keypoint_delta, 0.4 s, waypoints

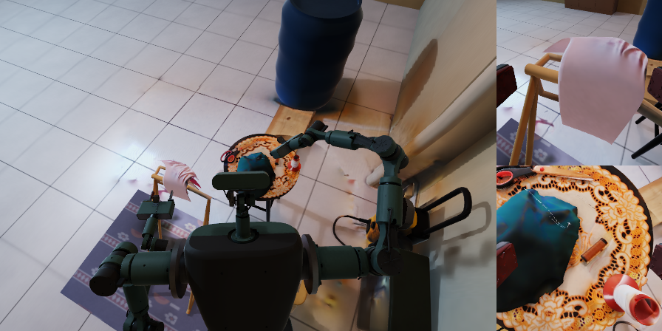R 135 1060 685, -30 86 42, 81 -1 59, 86. L -447 1155 492, -1 34 94, 100 -2 2, 86. Camera 1241, -2 87 49, 100 2 0

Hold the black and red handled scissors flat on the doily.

R493499498500500500500501500 L500500500499500500499500500
